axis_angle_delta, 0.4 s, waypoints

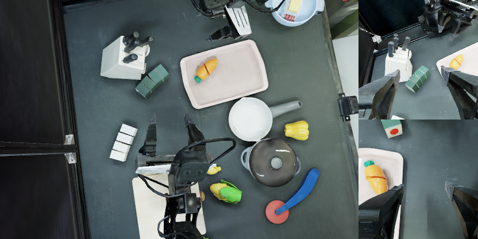R 42 -250 90, 61 7 -79, 20 -98 6, 60. L 160 -20 199, -7 -97 -24, -95 13 -27, 60. Camera 152 42 776, -2 -10 -99, -99 15 0

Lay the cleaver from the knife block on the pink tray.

right position: -0.3 -0.7 0.4; rotation: 0.89 0.21 -0.41 0.5
left position: 2.0 -1.9 1.0; rotation: -0.27 -0.94 -0.19 3.5
